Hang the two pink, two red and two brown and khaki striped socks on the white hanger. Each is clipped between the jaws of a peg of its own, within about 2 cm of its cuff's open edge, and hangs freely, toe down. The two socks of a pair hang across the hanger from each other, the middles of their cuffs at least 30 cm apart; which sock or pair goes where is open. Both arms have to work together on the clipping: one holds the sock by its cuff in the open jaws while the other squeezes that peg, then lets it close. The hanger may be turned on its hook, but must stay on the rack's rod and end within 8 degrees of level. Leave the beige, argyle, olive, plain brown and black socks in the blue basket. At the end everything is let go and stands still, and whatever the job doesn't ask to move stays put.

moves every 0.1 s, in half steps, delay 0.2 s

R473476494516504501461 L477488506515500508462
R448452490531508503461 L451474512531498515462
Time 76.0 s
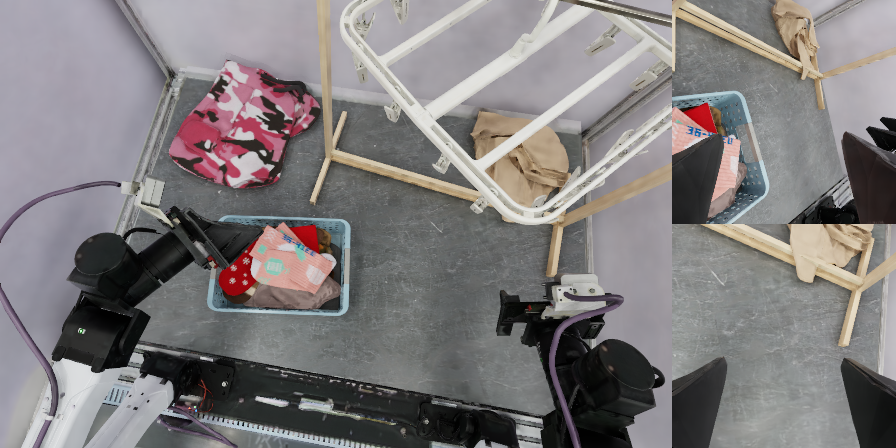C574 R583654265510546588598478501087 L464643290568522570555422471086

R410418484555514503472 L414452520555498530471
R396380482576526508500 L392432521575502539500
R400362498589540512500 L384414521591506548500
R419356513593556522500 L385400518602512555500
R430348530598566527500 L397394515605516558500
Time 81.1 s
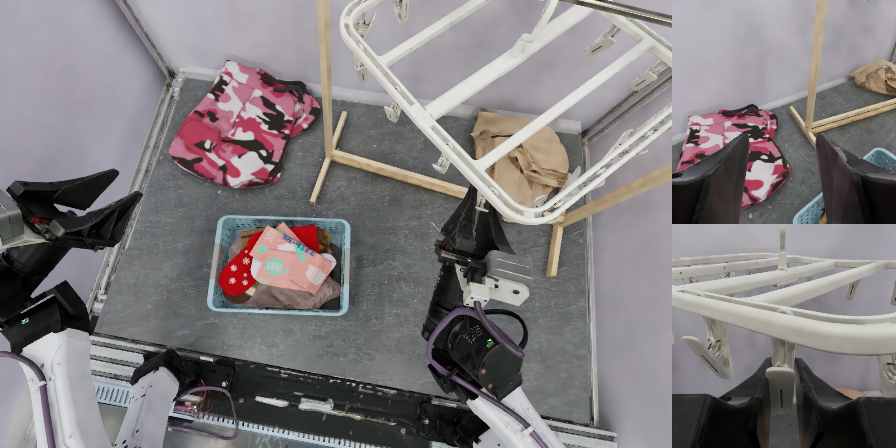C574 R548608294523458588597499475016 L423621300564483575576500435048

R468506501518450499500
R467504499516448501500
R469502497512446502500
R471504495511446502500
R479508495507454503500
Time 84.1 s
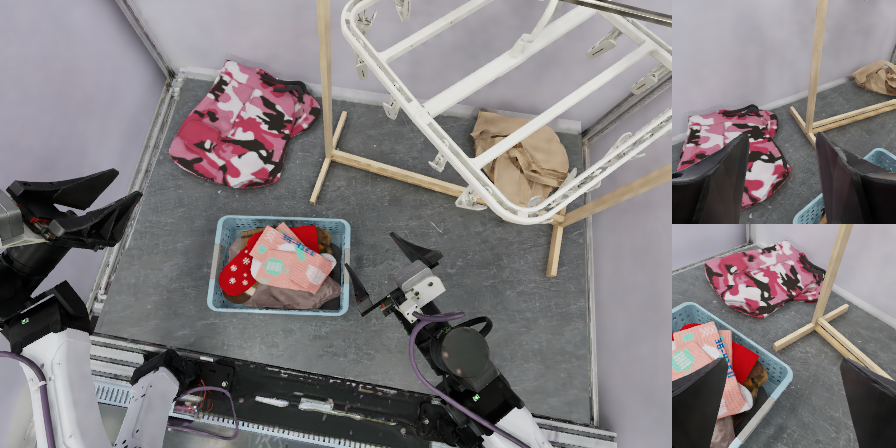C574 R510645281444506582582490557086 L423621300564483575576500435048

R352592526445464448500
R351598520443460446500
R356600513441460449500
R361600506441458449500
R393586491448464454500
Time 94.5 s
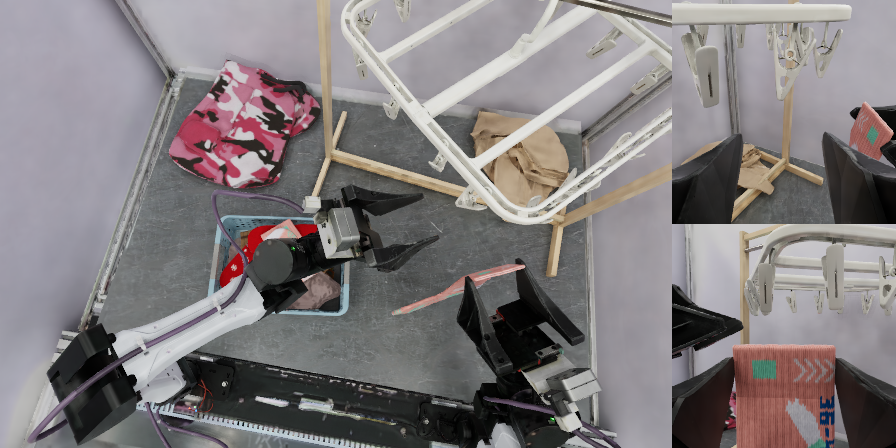C574 R556625268476431569594499533074 L532619286587457526527496404057

R502500502 L496456486513500490500
L496462488509502491500
L496470490507502493500
L497484494
L499496496
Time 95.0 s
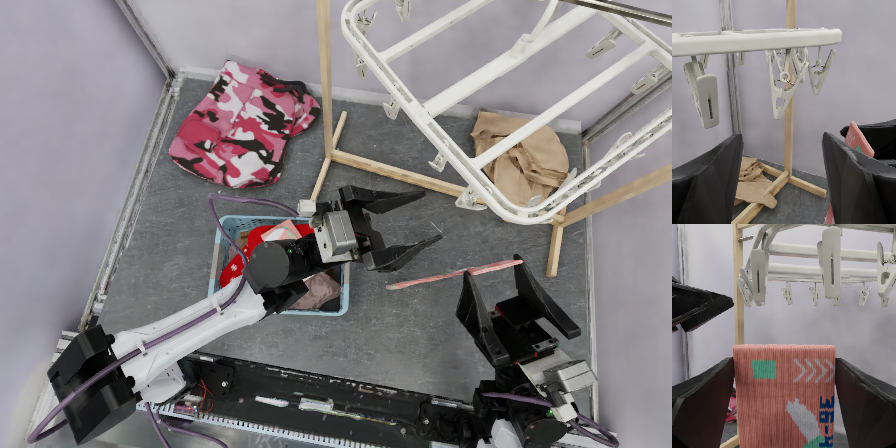C574 R557627269476433570595499531074 L532614285585452524527499404057

hold
hold
hold
hold
R500496500
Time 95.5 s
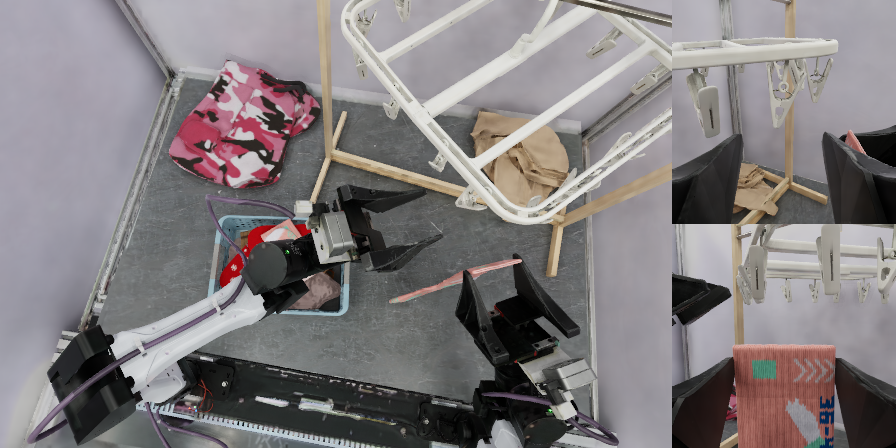C574 R557627270477434571595500531074 L531612285584451523527500404057

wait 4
R500496500 L515492506500512500500
R500496498 L530482511500524500500
R500496498 L545480515498526502500
R500494498 L554498522495522505500
R500496498 L556518521491514509500
R500496498 L558522521489508510500
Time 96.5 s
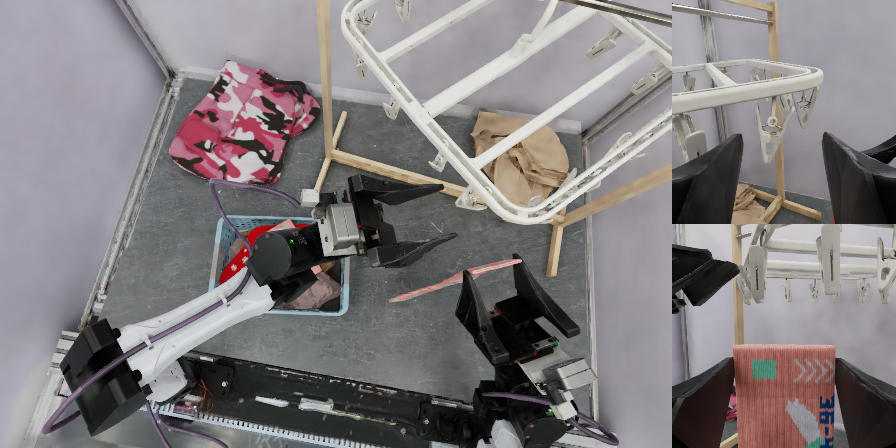C574 R557627270477434571595500531074 L535605284584447514518504402057

L556522519489504510500
L556520519489502510500
L543524513489502508500
L531530513489500508500
L517532516491498508500
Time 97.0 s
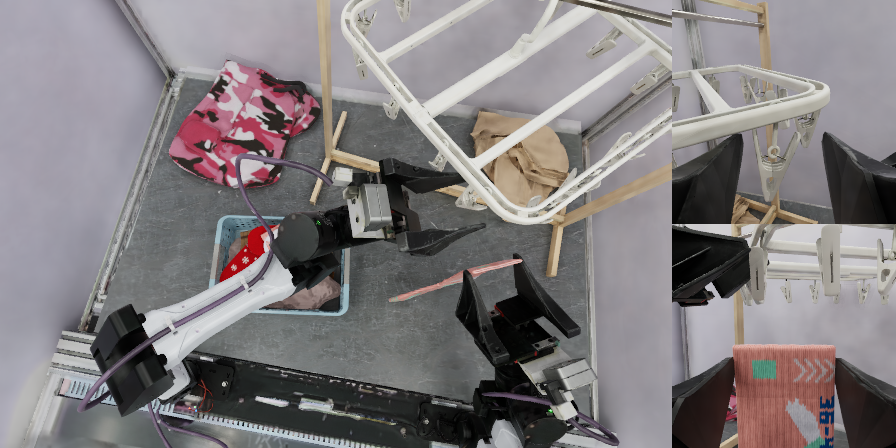C574 R557627270477434571595500531074 L544603286585448509513504401057

L513530516491498508500
L513528516491498508500
L513528516491498506500
L510524515493498505500
L508518511494498503500
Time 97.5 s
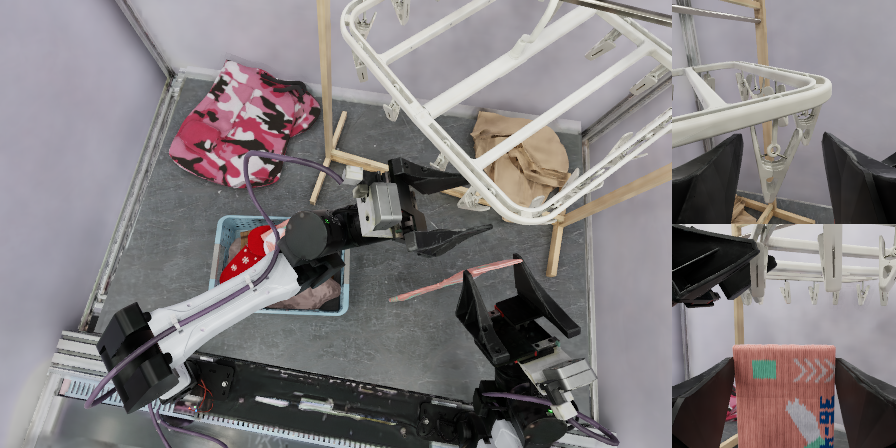C574 R557627270477434571595500531074 L546604286586449509512503401057

L501508508
L497498505
L496494503
L496494501
L498496500
